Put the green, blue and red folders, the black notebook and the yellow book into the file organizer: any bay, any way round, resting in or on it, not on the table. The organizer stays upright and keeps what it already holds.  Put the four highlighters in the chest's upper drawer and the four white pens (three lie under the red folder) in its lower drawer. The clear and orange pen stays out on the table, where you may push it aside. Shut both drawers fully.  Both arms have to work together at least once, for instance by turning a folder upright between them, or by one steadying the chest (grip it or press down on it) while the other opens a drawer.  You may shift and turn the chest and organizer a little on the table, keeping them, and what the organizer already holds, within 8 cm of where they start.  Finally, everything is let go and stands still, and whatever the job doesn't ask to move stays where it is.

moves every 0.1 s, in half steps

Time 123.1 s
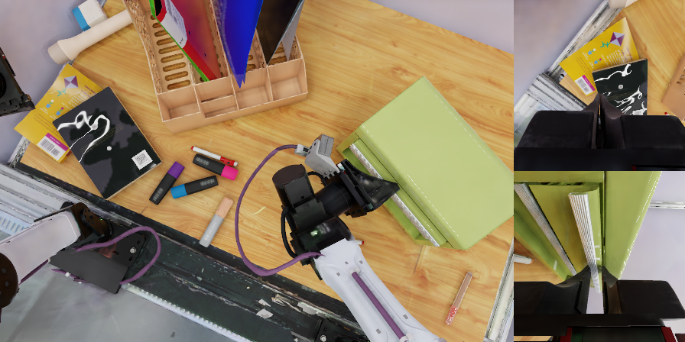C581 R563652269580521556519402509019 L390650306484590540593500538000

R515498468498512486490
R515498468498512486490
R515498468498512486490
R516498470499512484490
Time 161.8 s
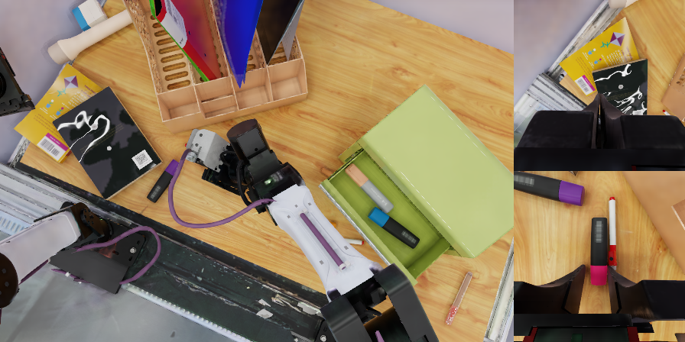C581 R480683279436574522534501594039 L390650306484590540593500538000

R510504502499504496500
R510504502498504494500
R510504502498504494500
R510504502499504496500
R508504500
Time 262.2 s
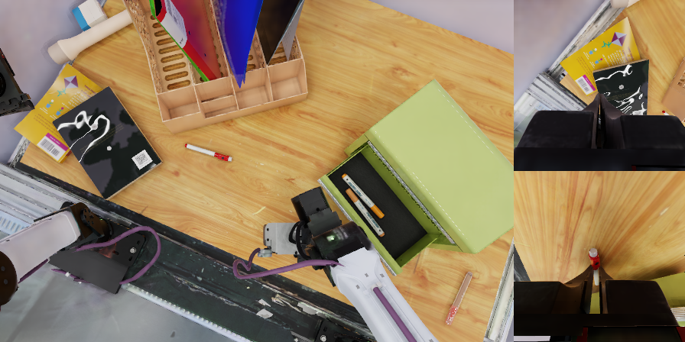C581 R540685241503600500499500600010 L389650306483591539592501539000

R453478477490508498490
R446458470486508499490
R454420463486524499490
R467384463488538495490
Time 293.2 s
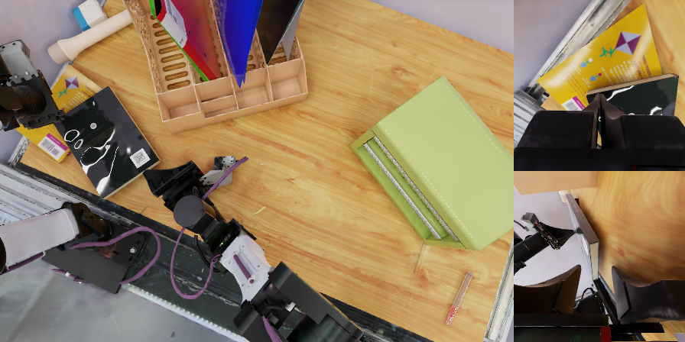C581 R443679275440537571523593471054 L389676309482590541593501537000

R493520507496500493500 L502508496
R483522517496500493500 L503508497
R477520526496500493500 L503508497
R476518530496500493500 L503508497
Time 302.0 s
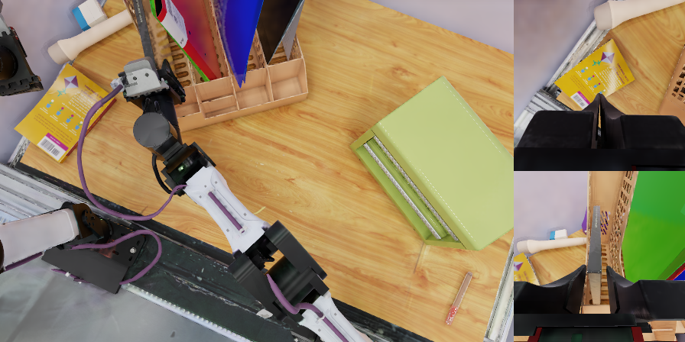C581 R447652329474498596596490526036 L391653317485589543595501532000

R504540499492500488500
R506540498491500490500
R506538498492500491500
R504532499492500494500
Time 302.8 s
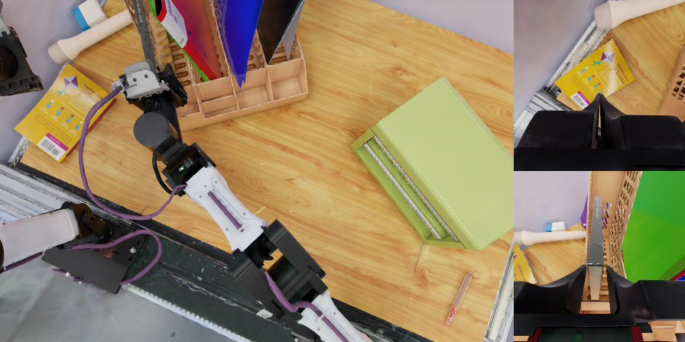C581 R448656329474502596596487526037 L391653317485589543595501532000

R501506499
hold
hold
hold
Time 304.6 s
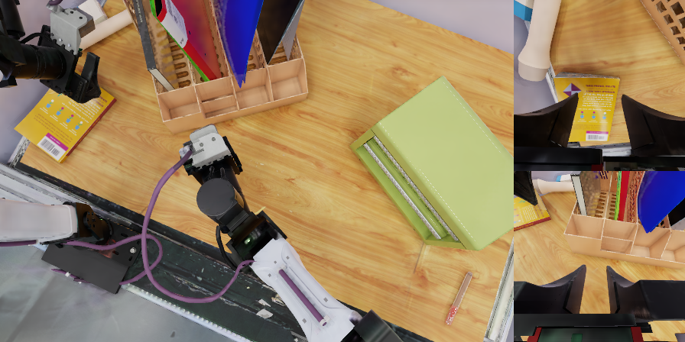C581 R477657290462530587591495542037 L407670325526589537583500444074

R642458413468504494500 L554526522506572495512
R640464410466504492500 L544510525509558495515
R640474407465502491500 L538500528509548495508
R634476410468504491500 L530492522507530493506
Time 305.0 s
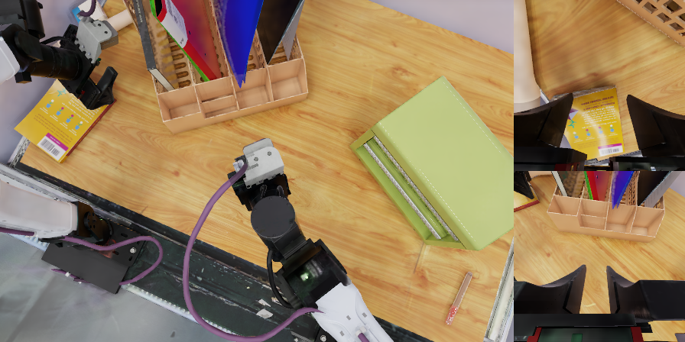C581 R499648278465541584592497540037 L411676327534589530566500425090

R631478413469504493500 L525488516505518493500
R609482427475504493500 L518484508503510492500
R591488437478502493500 L516482509502508493500
R576488453485502495500 L516482509502508493500
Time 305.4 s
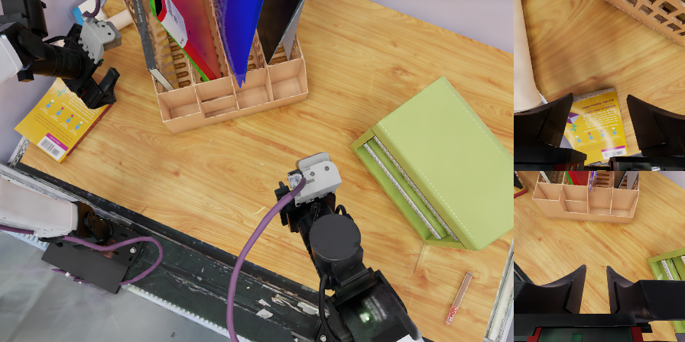C581 R516642269469548582593500536037 L412676327535589529564500423090

R573482462489504497500 L515482508502506493500
R551484473493504498500 L514484504502506493500
R527488482 L511492498499504496500
R506496489 L507496496
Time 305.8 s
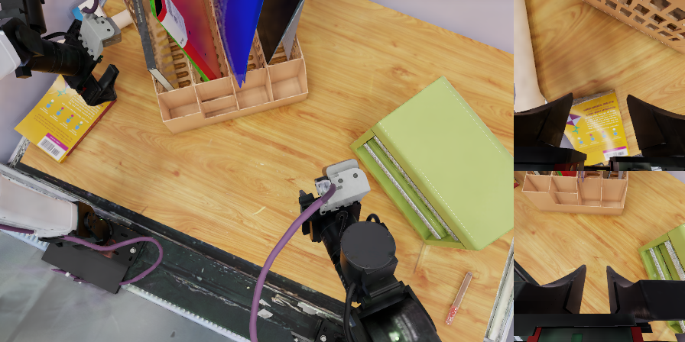C581 R523641266472551581594500533037 L414675328538588529562499422090

R502496493 L504496499
R500492497
R501490499
R500488500
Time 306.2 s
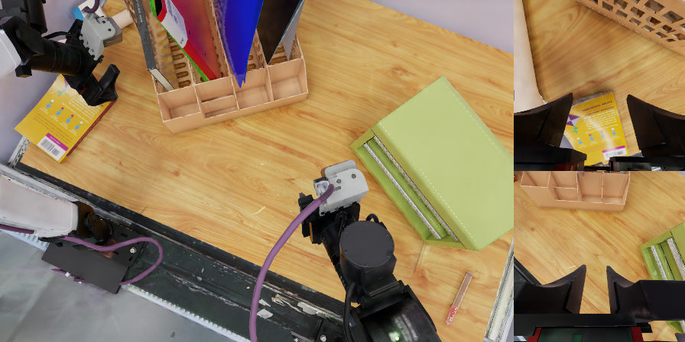C581 R523642265471553580594500534037 L414674328539588528561498421090

R501488501
R500486503
R500486503
R500486503
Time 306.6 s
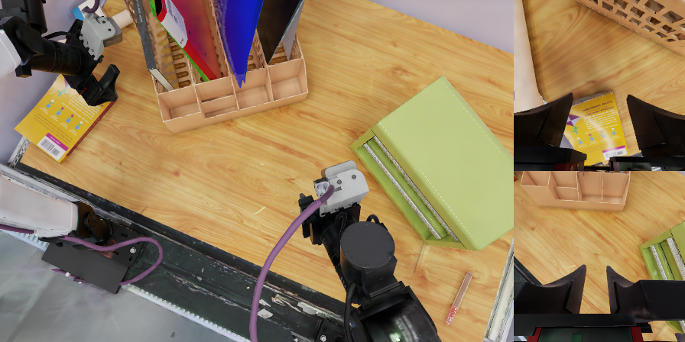C581 R524642264471553580594500534037 L414674328539588528561498421090

R500488503
R498490504
R498492504
R500494503
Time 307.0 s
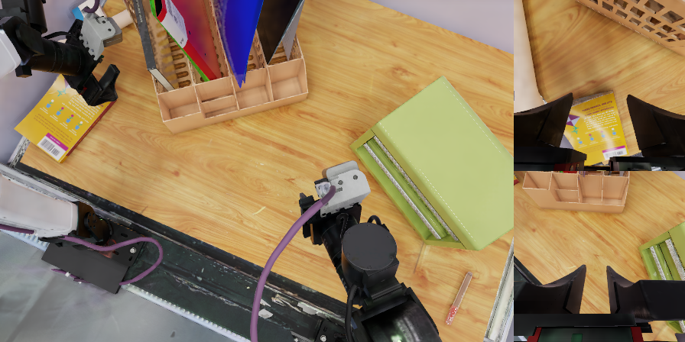C581 R523640265471552580594500534037 L414674328539588528561498421090

R500496503
hold
hold
hold
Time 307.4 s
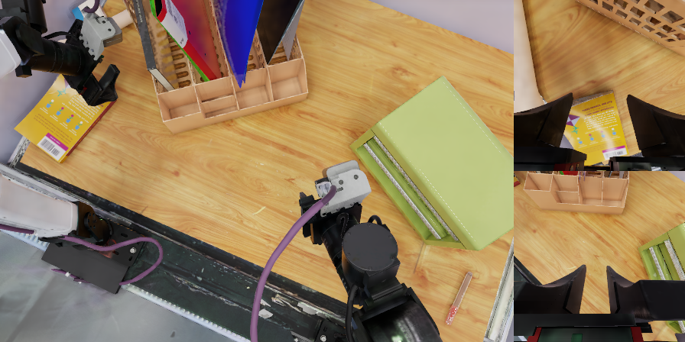C581 R523640265471552580594500534037 L414674328539588528561498421090

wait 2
L498518510507500502500
L499536520513498502500
L499556514510500502500
L500576497500500500500
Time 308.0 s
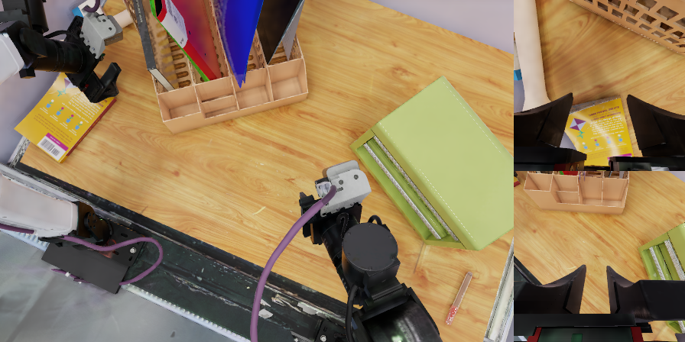C581 R523640265471552580594500534037 L414676332538586534561504421090

L502578482492500500500
L503570473489500499500
L503548473492500500500
L503532479494500500500
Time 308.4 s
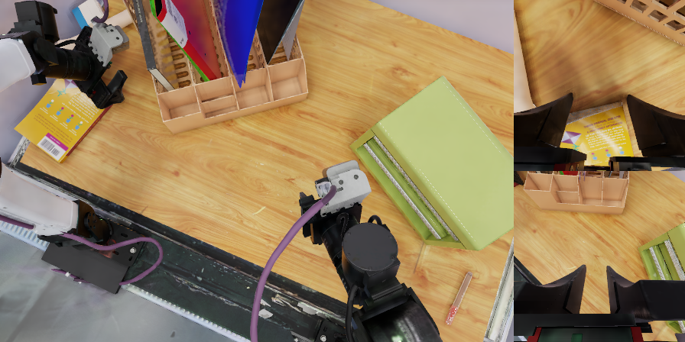C581 R523640265471552580594500534037 L414683331538587532562502421090

L501526480494500500500
L501524480494500500500
L503524479494500500500
L501524480494500500500
L502524482494500500500
L502524482494500500500
L501524480494500500500
L501524480494500500500
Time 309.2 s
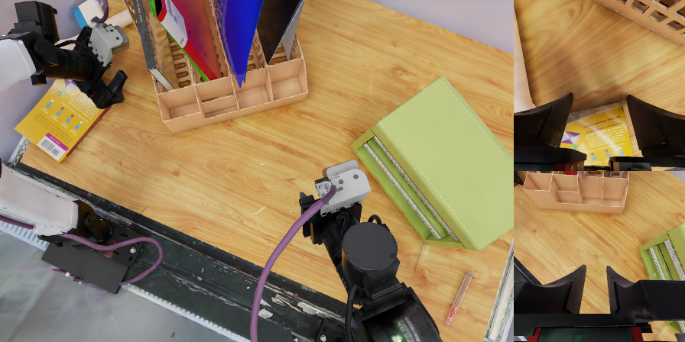C581 R523640265471552580594500534037 L414683331538586532562502421090

L501524480494500500500
L501524480494500500500
L501524480492500500500
L502524482492500500500
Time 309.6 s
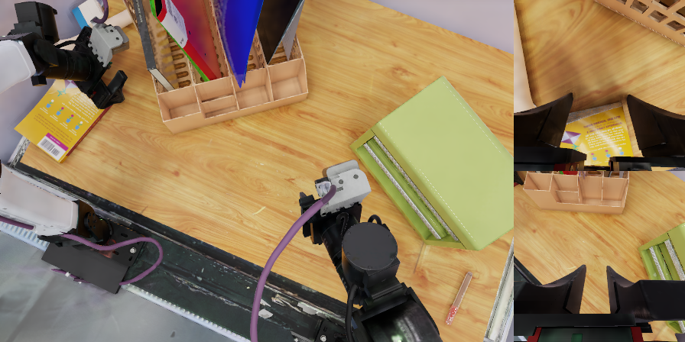C581 R523640265471552580594500534037 L414683331538586533562502421090

L502524482492500500500
L492518473490500501500
L479510465486502502500
L464506463484496506500
L453500462481494509500
L435500467479484513500
L427500472478478517500
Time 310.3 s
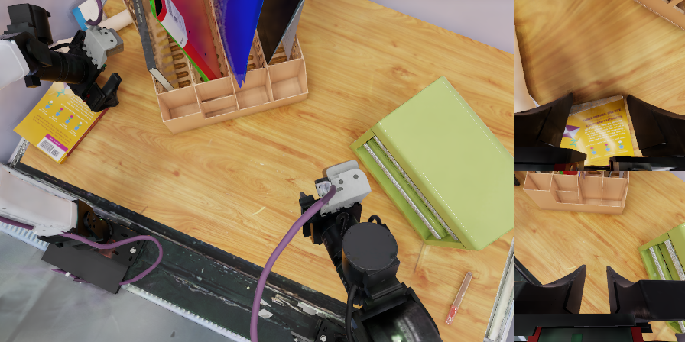C581 R523640265471552580594500534037 L410684328536589530564500423090

L436498485482480516500
L448496496484482515500
L463496498488486511500
L475496499491490505500
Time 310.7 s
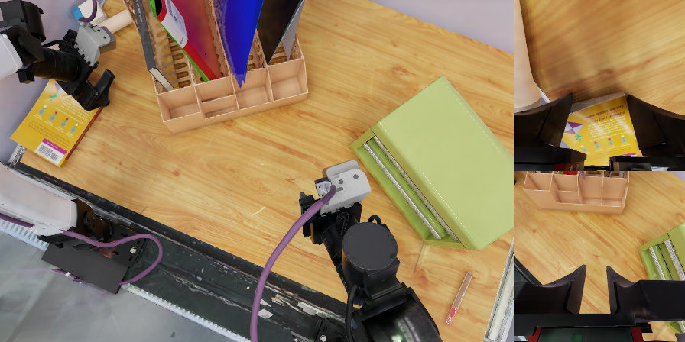C581 R523640265471552580594500534037 L404684328529592528568500427090

L479496492493492504500
L481496488491492502500
L488478487487490506500
L494462484484486509500
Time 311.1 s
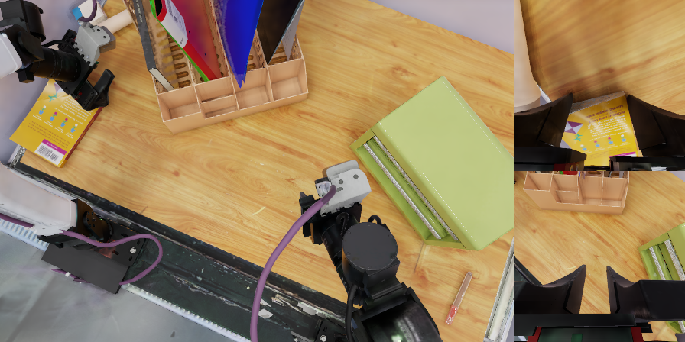C581 R523640265471552580594500534037 L404683328528592527570500428090

L487442474483472523486
L482426462485462537486
L485436441489450550463
L484448425492440560472
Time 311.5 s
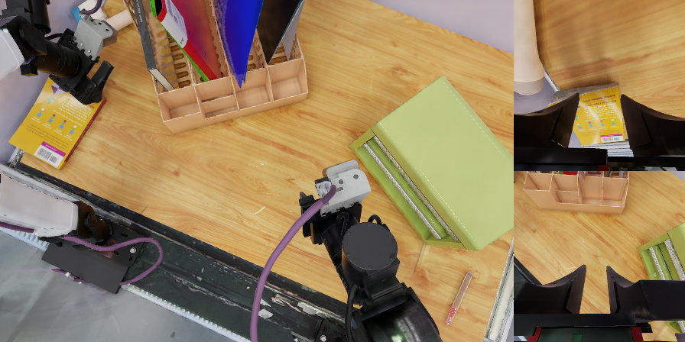C581 R523640265471552580594500534037 L404676325509596525578509438060

L488474406491436562460
L491496390487436560474
L490502402488446553465
L489496413492454548480
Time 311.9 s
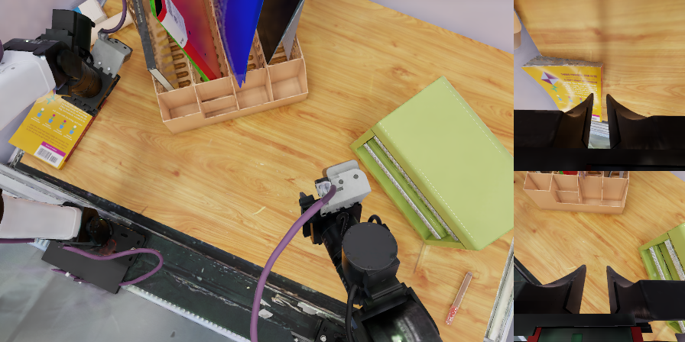C581 R523640265471552580594500534037 L407677312481596518585526455015

L491492436495466537479
L493490450496478528491
L491488465498484518500
L486488472496490514500
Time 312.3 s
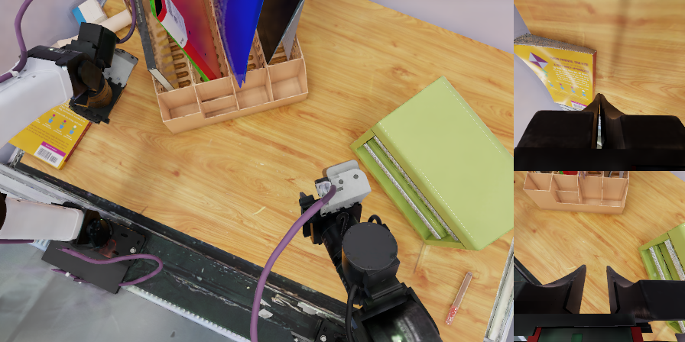C581 R523640265471552580594500534037 L409677307470594515586534462000

L483488478497492511500
L483488481497494511500
L484490479497496508500
L486490481497496508500
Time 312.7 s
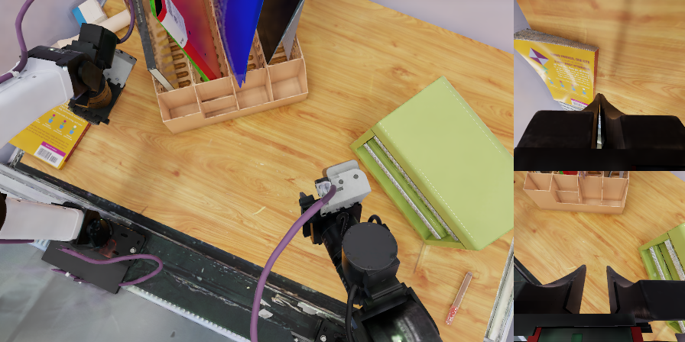C581 R523640265471552580594500534037 L408677306468594514586535464000

L487490482497498508500
L491490490500498506500
L495494494
hold
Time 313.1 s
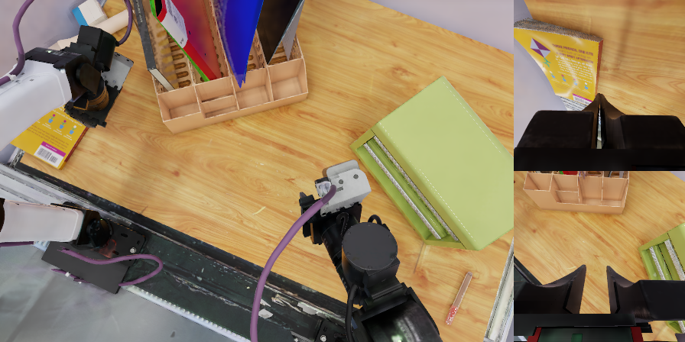C581 R523640265471552580594500534037 L407675304465593513586538464000

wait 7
L503502503
hold
L496520498505500503500
L491538492511500506500
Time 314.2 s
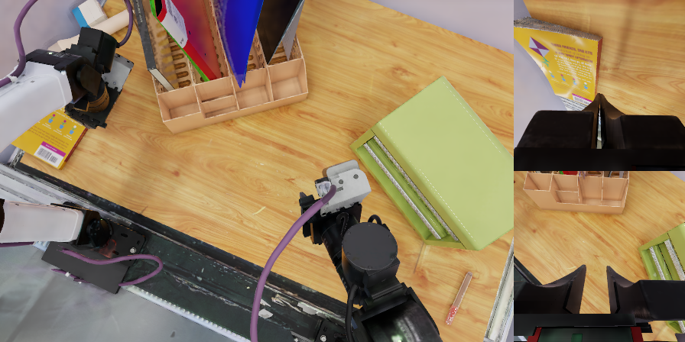C581 R523640265471552580594500534037 L406677303464592513585538464000

L489552488510500505500
L492552497508500503500
L496528514508500500500
L498514518506502500500
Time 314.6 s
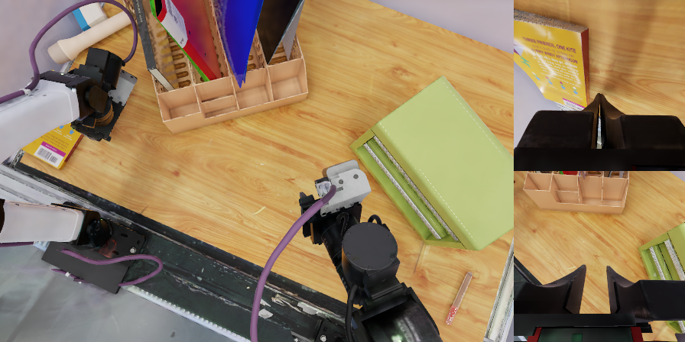C581 R523640265471552580594500534037 L406683300463592514585539464000

L482508522501504501500
L466506522500506503500
L452506527
L443504529
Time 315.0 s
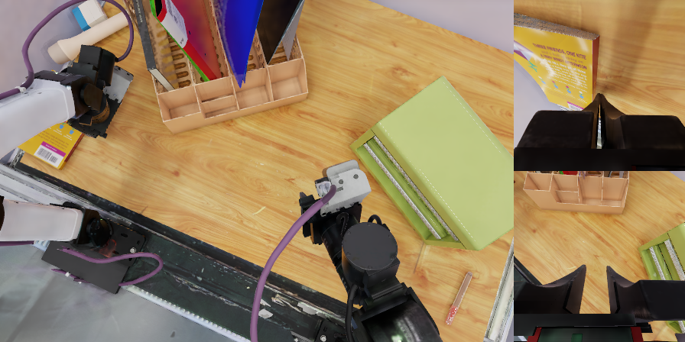C581 R523640265471552580594500534037 L402684302463592515584540464000

L442504531
L443502535
L447500537500502500500
L452498540
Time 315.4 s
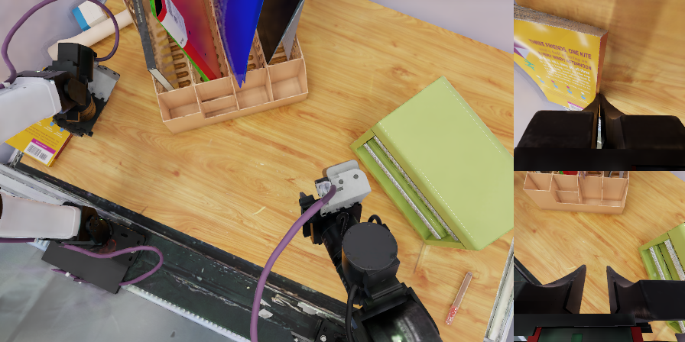C581 R523640265471552580594500534037 L394685302462592512584540463000

L468496539504500499500
L481494536506500498500
L487494528506500500500
L487494522504498502500
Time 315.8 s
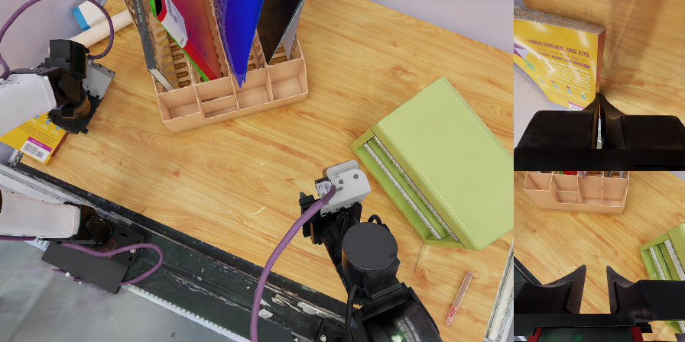C581 R523640265471552580594500534037 L392685303462592512584540463000

L495472518505500509500
L503450516506504516500
L465432545508510515500
L428420575511512509500
L388434597512508505500
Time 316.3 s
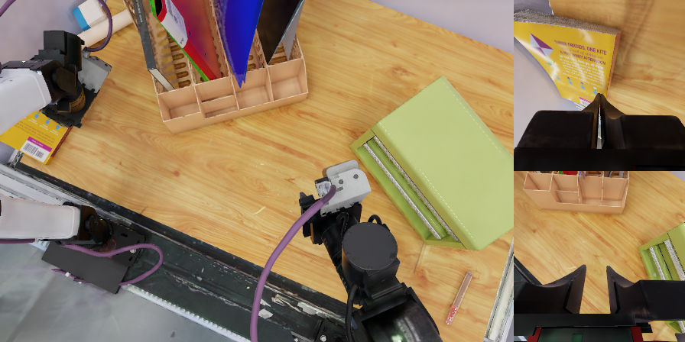C581 R523640265471552580594500534037 L388678308458589515581545463000

L367456597511502503500
L388500579507504502500
L408526568506504500500
L442542555507504499500
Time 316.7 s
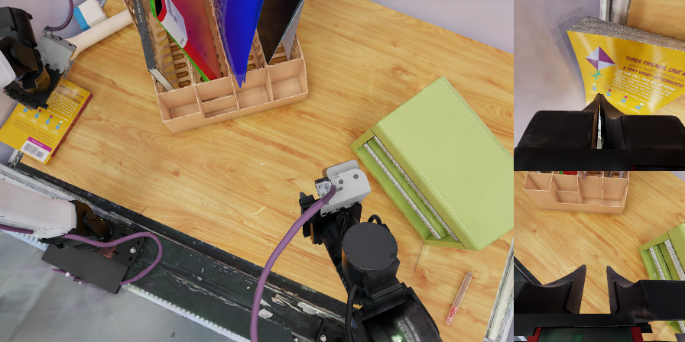C581 R523640265471552580594500534037 L371678315456589514582546465000

L463544549511504501500
L478544544514502501500
L485546537513502499500
L490556522509502498500
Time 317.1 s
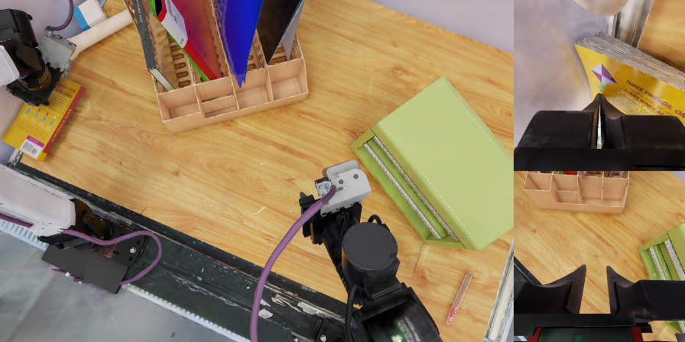C581 R523640265471552580594500534037 L369683319455588517581548466000

L495562507502502496500
L500550494498502494500
L502538485491500492500
L513508472488498492500
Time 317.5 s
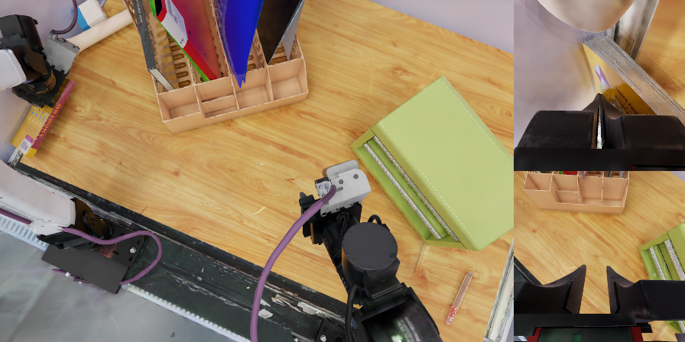C581 R523640265471552580594500534037 L368686320453587518580550467000

L521482463485498489500
L528446456486494496514
L532412452490490501507
L556380461506488519523
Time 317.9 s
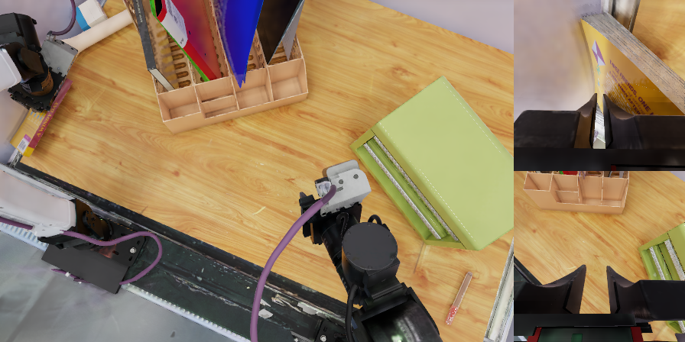C581 R523640265471552580594500534037 L371680314453587514580549466010

L576364468519486534515
L593398478530488546539
L599446473531490550527
L581500468515494541529
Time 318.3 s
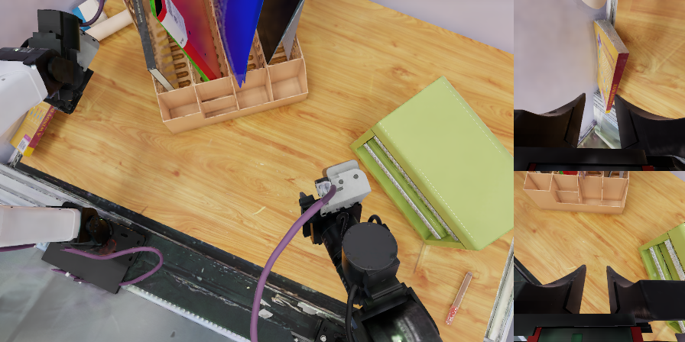C581 R523640265471552580594500534037 L389665313439575528569567472050

L558520472503498530512
L522510486502494520508
L499502493504492513500
L489498494501492510500
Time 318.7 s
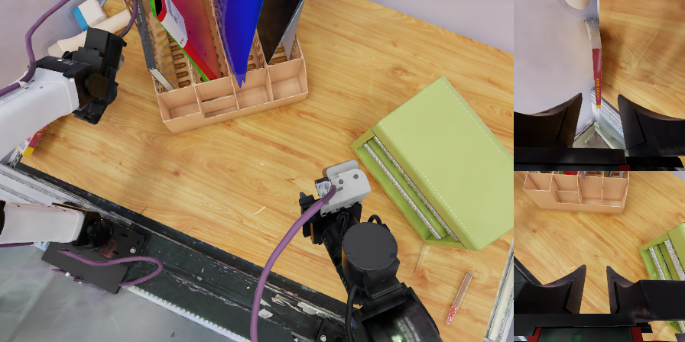C581 R523640265471552580594500534037 L395667311434569529564572473059

L489498494500494508500
L490500495498496507500
L490500495497498505500
L493502495
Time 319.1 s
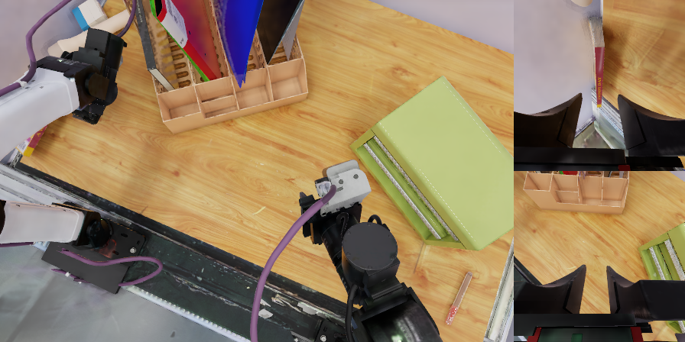C581 R523640265471552580594500534037 L395667311432568529563573474059

L495502497
L495502497
hold
hold
